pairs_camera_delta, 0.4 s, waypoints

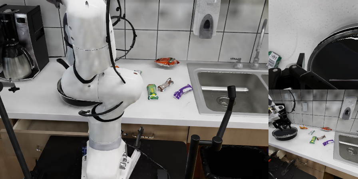R -150 -46 1273, 20 62 76, -90 42 -11, 87. Camera 950, 1 -85 -52

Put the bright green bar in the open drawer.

position x=+160 y=-11 z=+45 rotation rx=-4.5 ry=+3.5 rz=+16.1
